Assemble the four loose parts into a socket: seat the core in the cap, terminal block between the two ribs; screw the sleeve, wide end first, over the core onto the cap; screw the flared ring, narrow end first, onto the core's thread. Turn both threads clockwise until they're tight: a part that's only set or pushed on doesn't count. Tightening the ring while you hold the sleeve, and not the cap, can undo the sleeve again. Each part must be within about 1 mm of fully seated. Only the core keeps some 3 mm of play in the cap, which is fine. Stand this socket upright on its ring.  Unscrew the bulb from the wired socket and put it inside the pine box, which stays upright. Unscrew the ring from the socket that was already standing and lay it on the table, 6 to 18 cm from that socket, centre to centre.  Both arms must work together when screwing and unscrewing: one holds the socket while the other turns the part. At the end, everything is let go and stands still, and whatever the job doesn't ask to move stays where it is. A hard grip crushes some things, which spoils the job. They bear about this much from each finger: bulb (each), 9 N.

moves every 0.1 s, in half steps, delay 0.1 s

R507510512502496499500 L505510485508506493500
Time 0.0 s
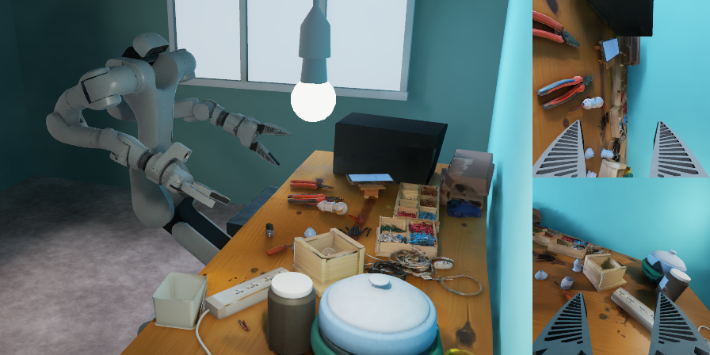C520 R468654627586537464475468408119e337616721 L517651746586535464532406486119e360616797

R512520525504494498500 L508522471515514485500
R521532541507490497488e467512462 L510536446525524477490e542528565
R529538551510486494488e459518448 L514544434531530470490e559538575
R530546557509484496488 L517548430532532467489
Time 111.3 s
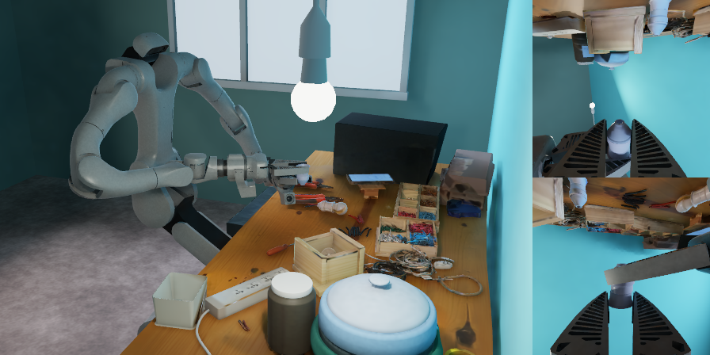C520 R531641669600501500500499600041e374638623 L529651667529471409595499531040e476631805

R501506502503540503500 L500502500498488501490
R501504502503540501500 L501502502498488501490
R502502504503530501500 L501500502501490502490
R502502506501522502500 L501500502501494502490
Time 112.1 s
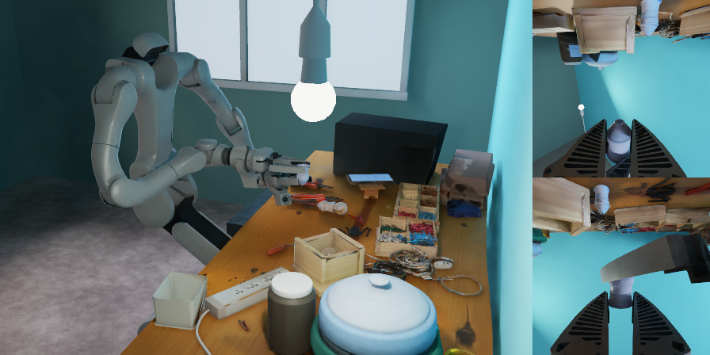C520 R531641668591501460540497591041e384655655 L529651667540471413591499542040e472634806

R499506503501520502500 L498502501501494502490
R502502504501518502500e517506573 L501500502500494500490
R502504506501510502500e505504550
R500508504
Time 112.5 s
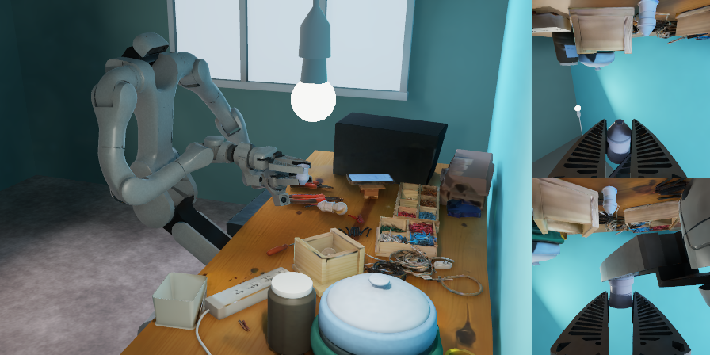C520 R531641668586502449551497586041e387657665 L529651667542471414590499544040e472634806

R501504502
R501504502
R501504502
hold
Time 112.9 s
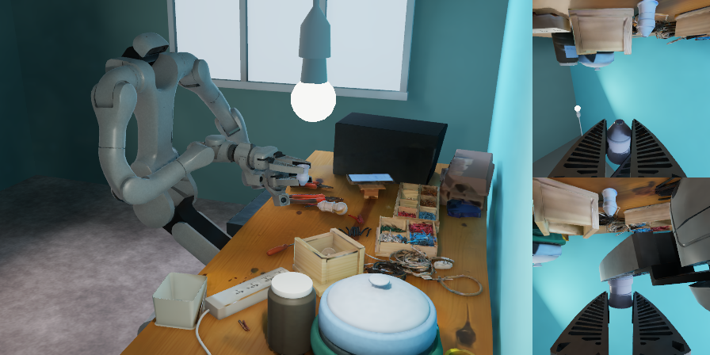C520 R531641668586502449551497586041e387657667 L529651667542471414590499545040e471634806

hold
hold
R497498499500500500531
R495494498500500500531
R495494498500500500517
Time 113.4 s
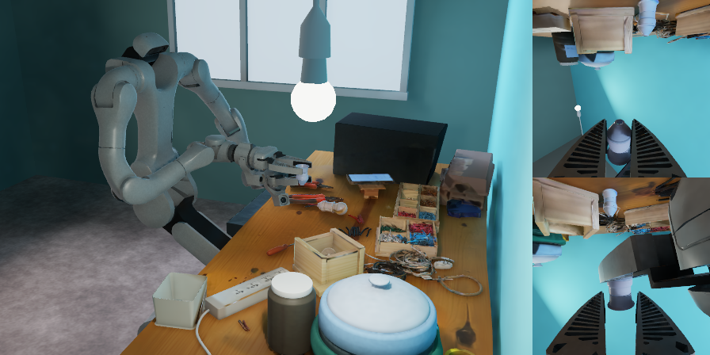C520 R530641668586502449551497586069e387657667 L529651667542470414590499544040e471635806

R497498497
R499500498500492500500
R500498500498484501500 L502502499501502502490
R500498500498470501500 L500502500501506502490
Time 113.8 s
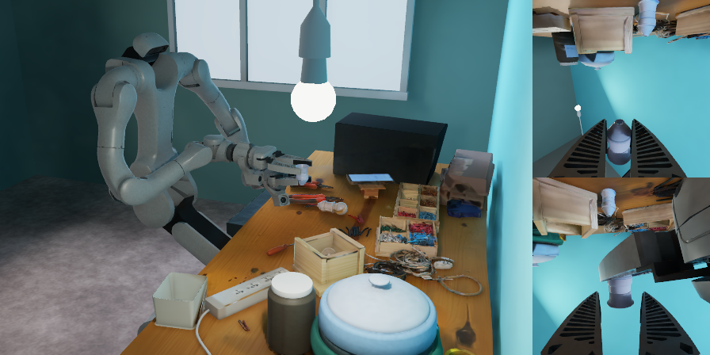C520 R530640668589503454546497589070e383656660 L528651667542471414590499544040e472634806

R499498503498458501500e440476391 L502502499500510500490
R496498500496446500500e428450357 L503500501500512500490
R494500502496436500500 L505496502500512500490
R492500501496434500500 L505496502499514498490
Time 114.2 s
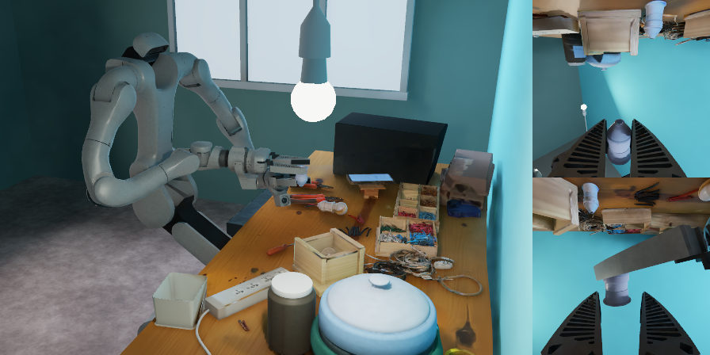C520 R532640670599503485515497599070e375650641 L528652667536471411593500537040e473633806

R492502501494436500500 L505496502499514498490
R493504499492436501500 L504494500499514498490
R497500493494436500500 L503494501499514498490
R501494487495446498500 L504494500500510500490
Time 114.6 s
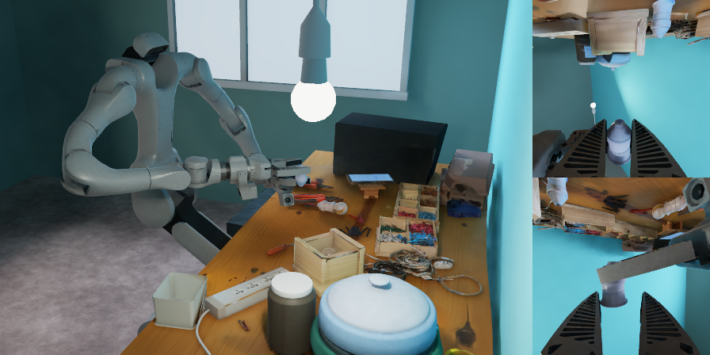C520 R530641674594504535465498594070e369632617 L527652667526471408596500527040e476631804

R507488484495454498500 L504496500500510500490
R508486488497468497500 L504500500502508499490
R510486492498480496500e538512502 L506500500
R508492499499490498500
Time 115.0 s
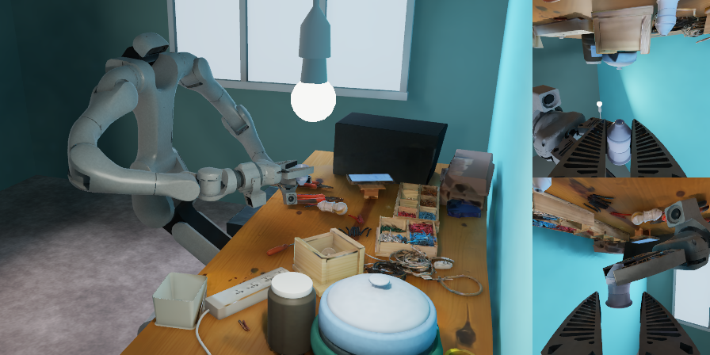C520 R530641673579504561439500579070e377628612 L528651667520471406598499521040e478630803

R507492497
R504494498
R502494499
R502494499
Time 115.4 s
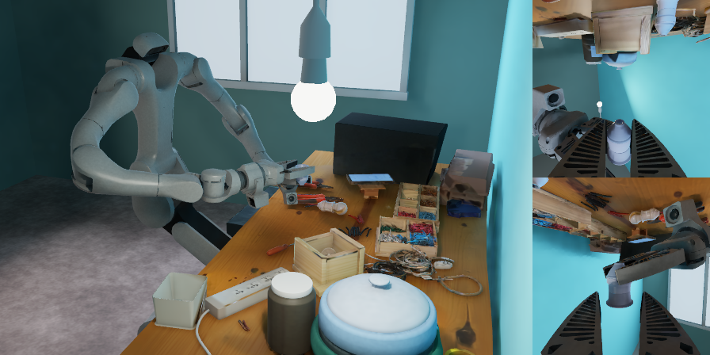C520 R530641672577504563437500577070e379629612 L528651667520471406598499521040e478630803

R502494499
R502496499
hold
hold
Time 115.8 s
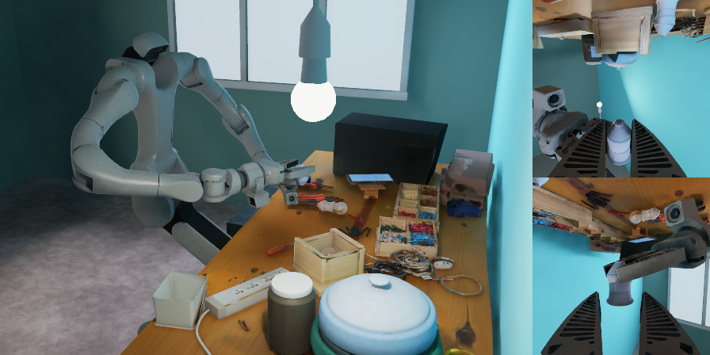C520 R531640672577504563437500577070e379629612 L528651667520471406598499521040e478630803

hold
hold
R500500500500500500466
R500500500500500500466
R500500500500500500485
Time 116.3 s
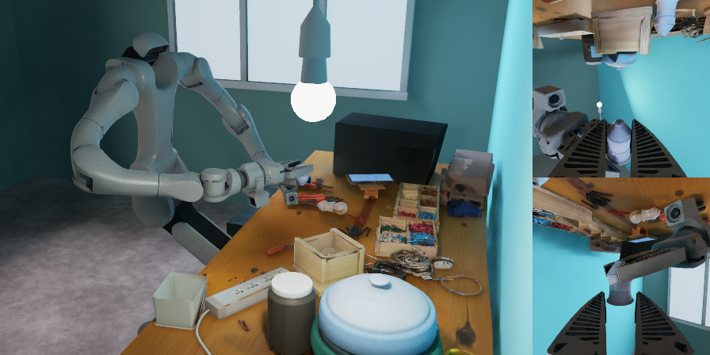C520 R531640672577504563437500577042e379629612 L528651667520471406598499521040e479630803

R500500500500500500495
R500500500500500500495
R500500500500500500495
R500500500500500500505
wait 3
R499502498503500497500
R499506498508500494500
R497510499507500497500
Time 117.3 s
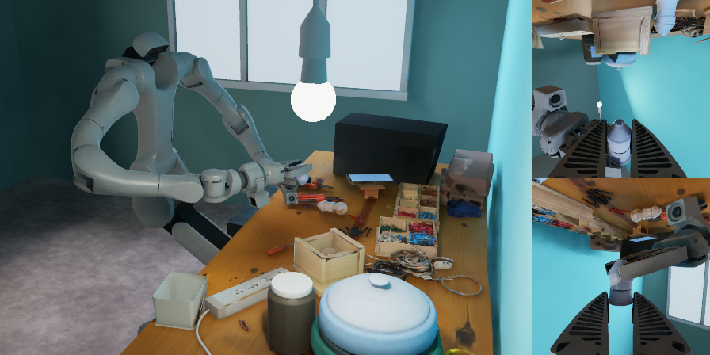C520 R531639672577502563437501577042e379629612 L528651667520471406598499521040e479630803

R497508499504510498500
R498506501502518499500 L500500500500498500490
R496506502501520502500 L498498501500496500490
R494506500501520502500 L497498499
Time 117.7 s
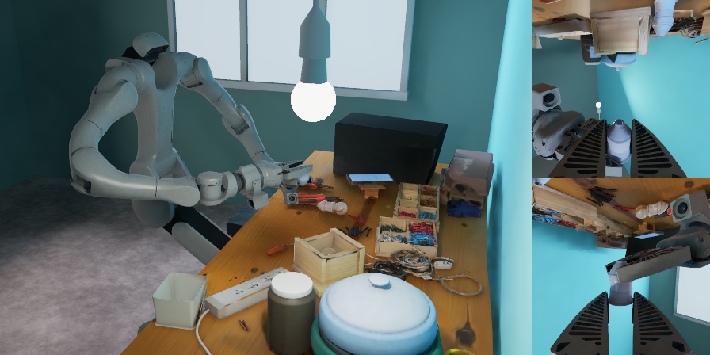C520 R531639671584499555445500584042e375631614 L529651667521471407597500523040e478630803

R494508500501520502500 L497502499500496500490
R496508502503520501500 L497500499499494498490
R496506502503520501500 L498498501498494501490
R496506502503520501500 L500496500498494501490
